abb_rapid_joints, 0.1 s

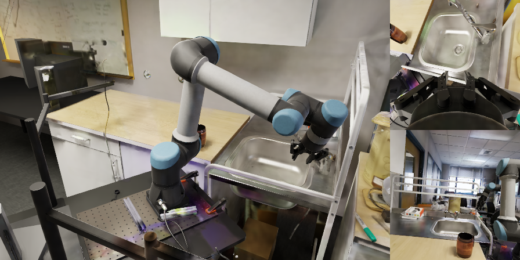R joints -241 -80 98 -91 -67 -108, -302 -435 175, 44 -21 -87, -69 -71 -17, 43. Camera -890 395 748, 77 -46 -44, -51 -86 0
MoveAbsJ [-240.8,-79.7,98.2,-91.1,-66.6,-107.9], vmax, fine, tool0;
g_MoveTo 42.6;

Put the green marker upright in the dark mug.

MoveAbsJ [-253.4,-76.3,94.3,-87.9,-63.7,-121.4], vmax, fine, tool0;
g_MoveTo 42.7;
